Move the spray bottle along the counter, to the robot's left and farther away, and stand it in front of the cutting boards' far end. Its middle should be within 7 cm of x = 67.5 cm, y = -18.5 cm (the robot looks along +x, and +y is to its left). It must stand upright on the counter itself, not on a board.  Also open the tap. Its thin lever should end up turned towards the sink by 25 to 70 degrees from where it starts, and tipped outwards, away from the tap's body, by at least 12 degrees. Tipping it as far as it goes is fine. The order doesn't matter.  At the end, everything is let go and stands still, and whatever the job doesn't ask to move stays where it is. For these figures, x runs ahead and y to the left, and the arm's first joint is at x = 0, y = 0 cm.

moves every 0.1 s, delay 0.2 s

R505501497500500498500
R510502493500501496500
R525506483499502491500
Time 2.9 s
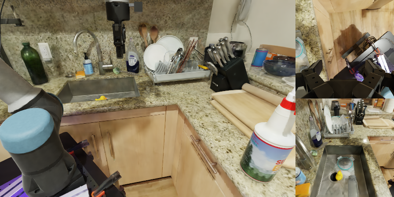C529 R475529383499600497507498400085

R538510474498504486500
R557515461497506480500
R572518451497507474500
R583520443497508470500
R590521438496509468500
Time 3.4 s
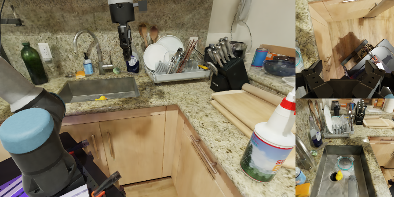C529 R486532377512599497503496400085

R593522435496509467500
R594522433496509466500
R594522432496509466500
R594523432495510466500
R593523432495510466500
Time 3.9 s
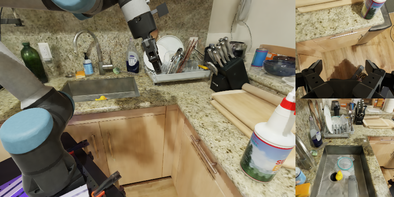C529 R515537360545589492492495400085

R593523433496510466500
R589523435496509467500
R586522437496509468500
R574521445497508472500
R564519452497507475500
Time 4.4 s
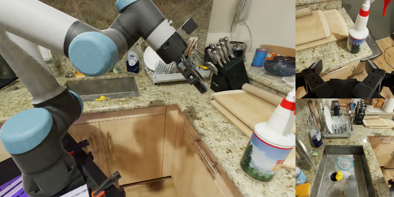C529 R545543341573567483481497402085

R548516464498505481500
R535513473498503486500
R522509483499502492500
R513506490499501496500
R507504495
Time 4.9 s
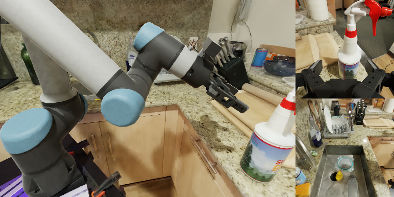C529 R561547329585548478475500403085

R503503497
R501503499
R500503499
R500502499
hold
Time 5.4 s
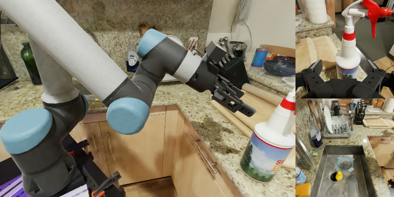C529 R563548328585547477474500403085

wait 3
R504502498
R508503496
R519507490
R530509485
R540512480
R548514477
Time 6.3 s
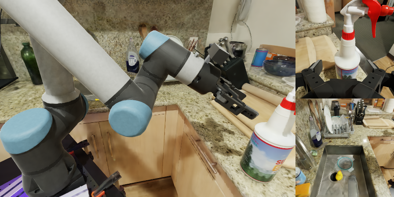C529 R566549326585548477474499403085

R548516478
R545517481
R536514486
R528512490
R519507494500500499460
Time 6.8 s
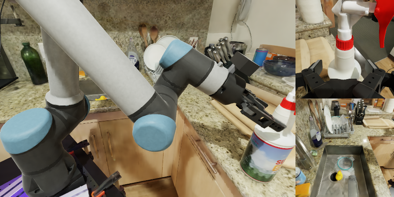C529 R579554321585548477474499403085

R512504497500500499460
R507501498500500499460
R503500499
R502499500501500499460
R501499500501500500460
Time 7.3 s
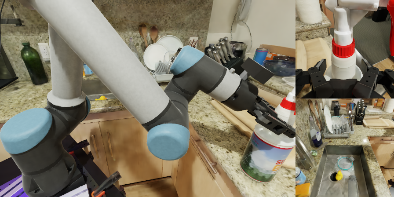C529 R584556319585547477474499403055

R500499500501500500460
R500499500500500500460
R500499500500500500460
R499500500500500500460
R499500500500500500460
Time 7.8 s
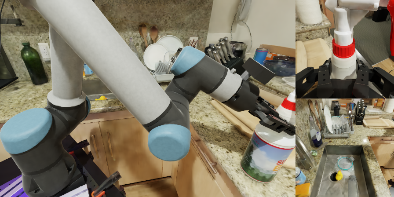C529 R584556319585547477474500403043

R499494502
R499488503
R498478517500497500490
R497469530500494500490
R494472556500487500490
R492478578499481499490
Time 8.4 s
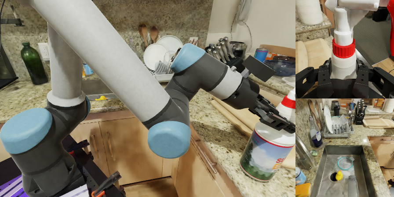C529 R584554321585548478475500403043

R489486597499477499490
R487492608499474499490
R486495614500472499490
R485497617500471500490
R485498618500471500490
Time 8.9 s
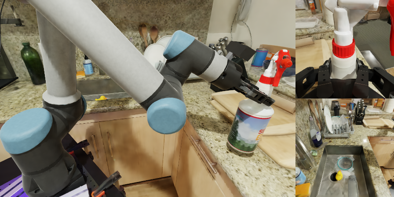C529 R581549346588547496496500400043

R484498619500470500490
R485498619500470500490
R485499619500470499490
R485501615500472500490
R486502611500474500490
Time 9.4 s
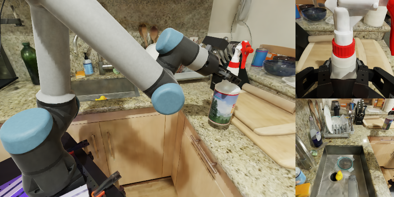C529 R576548382585547523526500404042

R487505597500480500490
R489508584500484500490
R492509564500490500490
R494509548500494499490
R497507530500497499490
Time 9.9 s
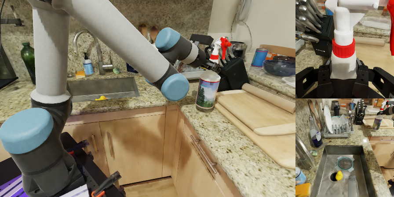C529 R571549411577547542547501412042

R498505518
R499503510
R500501505
R500500503
hold
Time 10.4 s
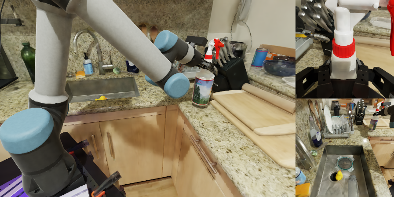C529 R570551418577547544550500413042

hold
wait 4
R500505499
R500511499
R500515499
R500519499
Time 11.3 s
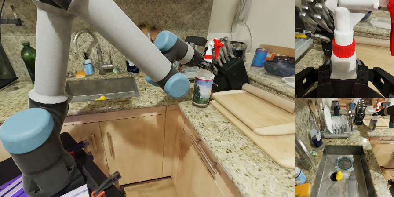C529 R570551419577546544550500413042

R500516499
R499512499
R499508499500500501540
R499505499500500501540
R499504499500500501540
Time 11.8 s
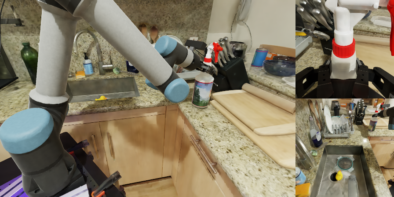C529 R570555419577546544550500413042

R499503499500500501540
R499503499500500501535
R499503499500500501520
R499502499500500501506
hold
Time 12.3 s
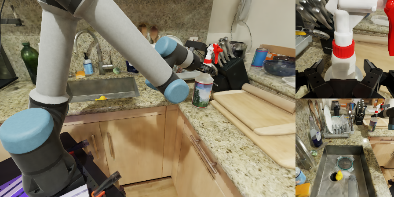C529 R570556419577547544550500413082

hold
hold
hold
hold
R500498501
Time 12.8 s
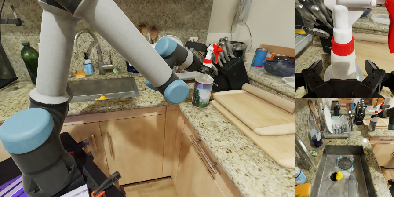C529 R570556418576547544550501413085

R500498501
R500498501
R500498501
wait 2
R496497498
R491496495
R477493487
R464490480
R443487477499498500500
R427484476499497500500
R415486496499492500500
R409489516499487500500
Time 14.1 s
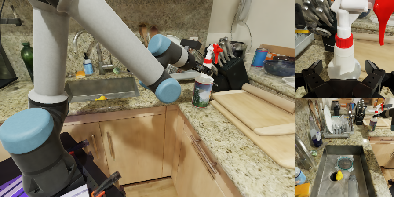C529 R560553414576547544550500413085

R410494540499483501500
R413498558498480501500
R416501569498478501500
R418503576498477501500
R419503579498477502500
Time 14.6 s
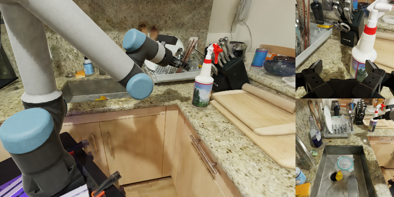C529 R534549422569548555563499422085

R419504580498477502500
R419504580498477502500
R419503581498476501500
R419503581498476501500
R420504581497476501500
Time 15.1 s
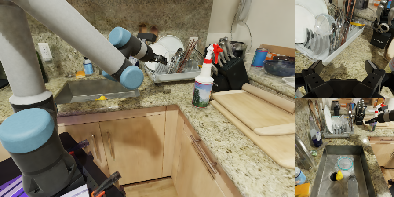C529 R509550445554549569579499439085

R420504582497476502500
R420505582497476502500
R420505582497476502500
R420505581498477501500
R420505581498477501500
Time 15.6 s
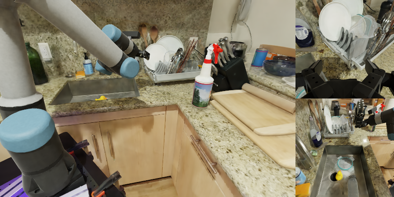C529 R484550469535551578592498461085

R420505581498477501500
R419505581498476501500
R419505581497476502500
R419506581497476502500
R419506581497476502500
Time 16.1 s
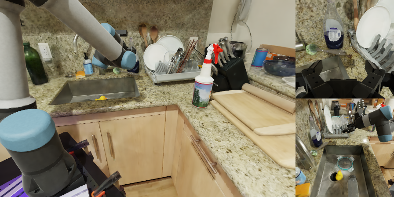C529 R460550493515553584599498484085

R423506577497477501500
R426506574498478501500
R436506564498481501500
R445506555498484501500
R458506542498488501500
